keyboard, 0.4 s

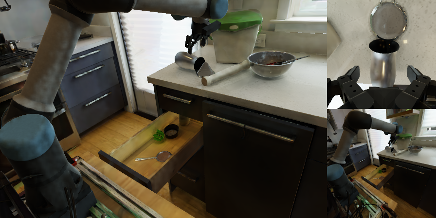R 126 312 1081, -10 92 39, -78 17 -60, 85. Camera 438, -6 50 86, 99 12 0

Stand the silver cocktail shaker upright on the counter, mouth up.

> a2 f55 w21 e1 j1
